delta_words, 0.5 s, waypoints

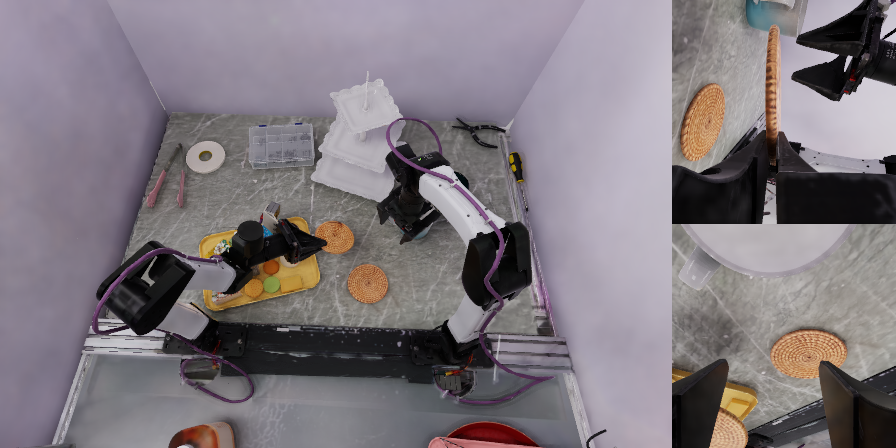R 162 859 432, 4 100 6, 64 1 -76, 70. L -27 856 392, 85 23 47, 16 -97 19, 6. Camera 972, 1 89 46, 100 -1 0

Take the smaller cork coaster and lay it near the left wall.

R right 32 up 13 away 18 tipaway 9 ccw 13 tipright 4 close 16 L left 75 down 17 away 44 tipnear 7 ccw 13 tipleft 6 close 6
